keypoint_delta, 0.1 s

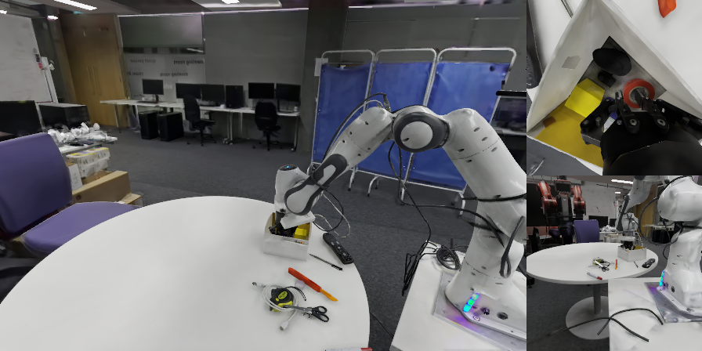R 107 659 895, 1 100 1, -90 2 -45, 34. Camera 681, 1 37 93, 100 -4 0

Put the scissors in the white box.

R499500502492501495501499497
